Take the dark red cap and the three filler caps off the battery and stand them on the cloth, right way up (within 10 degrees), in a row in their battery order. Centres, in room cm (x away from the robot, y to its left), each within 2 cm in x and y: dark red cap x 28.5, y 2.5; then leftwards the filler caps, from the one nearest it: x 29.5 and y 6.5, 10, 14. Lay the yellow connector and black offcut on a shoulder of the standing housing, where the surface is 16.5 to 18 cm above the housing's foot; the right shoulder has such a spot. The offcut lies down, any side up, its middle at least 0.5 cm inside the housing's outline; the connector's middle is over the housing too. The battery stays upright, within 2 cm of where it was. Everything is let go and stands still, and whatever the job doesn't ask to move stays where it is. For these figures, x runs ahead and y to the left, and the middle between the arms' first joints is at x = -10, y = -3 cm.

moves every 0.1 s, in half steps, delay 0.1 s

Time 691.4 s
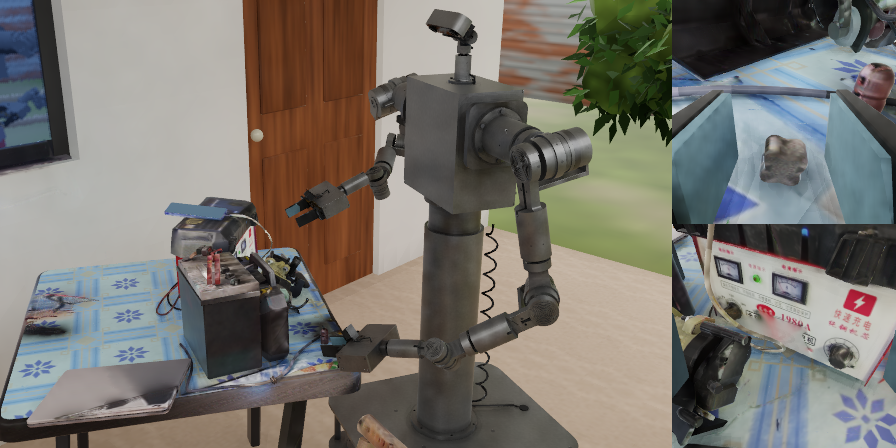C520 R466690787415538464461500592082e548654873 L494728661419528551551493586036e609680616

L501490502482504476500
L501484504473506467500
L503484501464506459500
L501484496459506450500e378442447
L516502510455510431500e381476522
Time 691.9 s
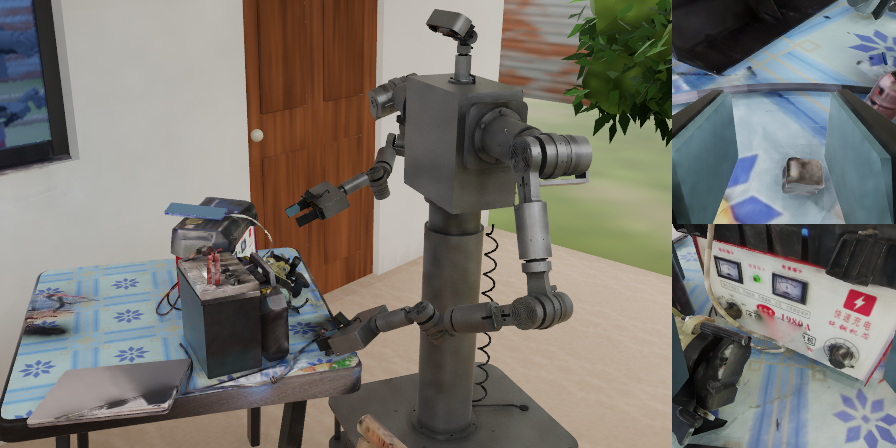C520 R466690787415538464461500592082e548654873 L490723658427555540547499588036e590669596

L532506528451516419500e351472552
L538498545455522414500e327458577
L522486537458518423500e328444598
L495480523465508442500e359440609
L484486516470502453500
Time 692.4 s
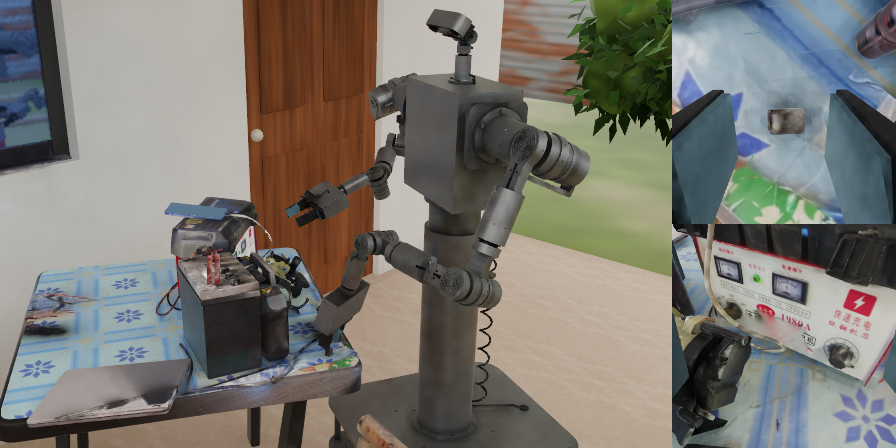C520 R466690787415538464461500592082e548654873 L495725661482598511553500585036e559659612

L489492510477500461500
L489492510482502470500
L494496508488502481504e471472585
L496494506493500490500e491490562
L503500510498498492500
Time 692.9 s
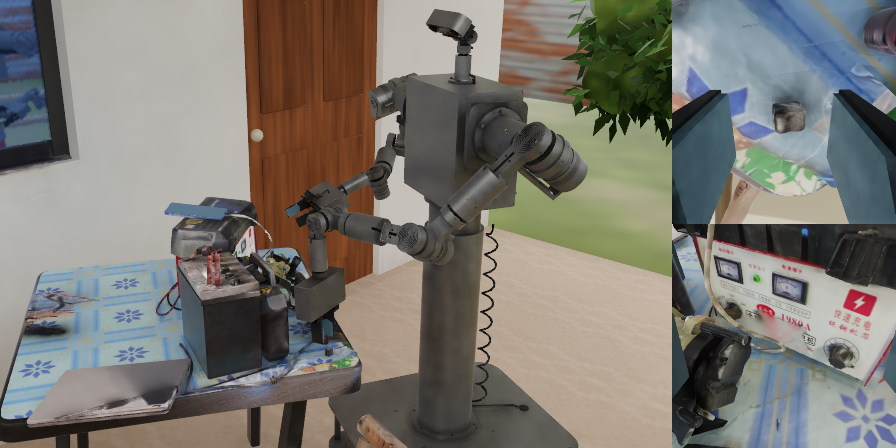C520 R466690787415538464461500592082e548654873 L494724662509600495553499585039e542647633

L499498504
hold
hold
hold
L500512500
L502524499
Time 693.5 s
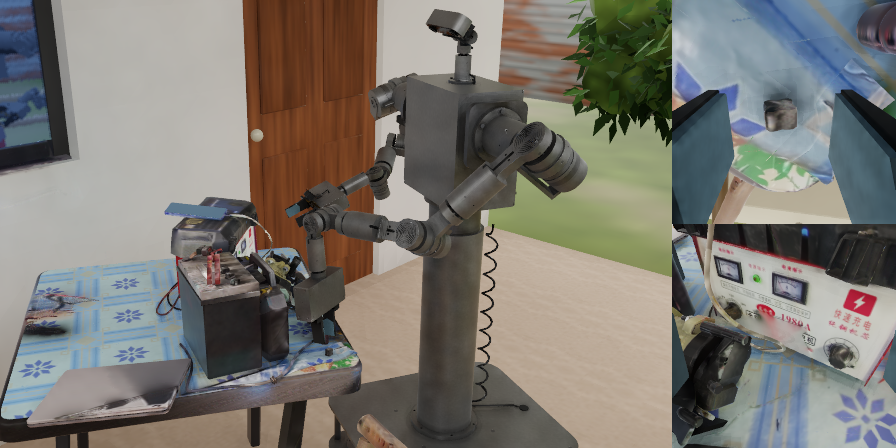C520 R466690787415538464461499592082e548654873 L493724662509599495553500585039e542647637

L501528497500500500491
L502530499500500500491
L504524499e509514516
L504518499e509512516
L503516503
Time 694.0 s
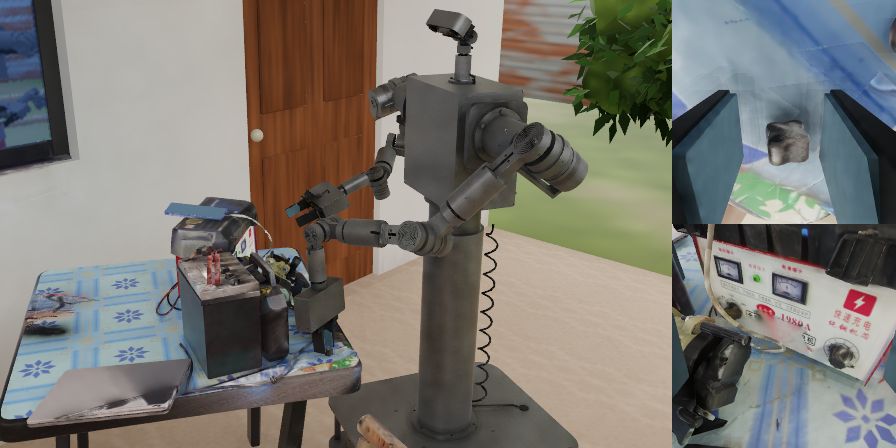C520 R466690787415538464461499592082e548654873 L494731662509599495553500585031e543648639

L501514502
L502508499500500500479
L502502499500500500479
L500500500500500500491
L500500500500500500493
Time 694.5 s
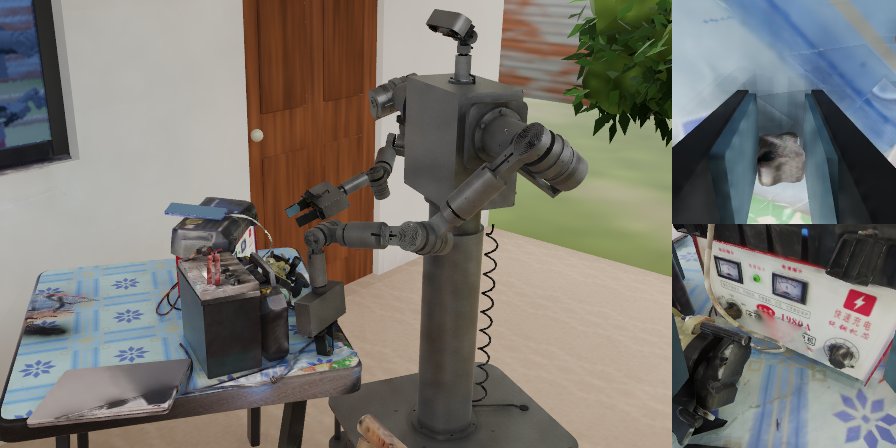C520 R466690787415538464461499592082e548654873 L494733662509599495553500585017e543649640

L500500500500500500493
L500500500500500500493
L500486500
L500472500
L498472501
L500474500
L500486500
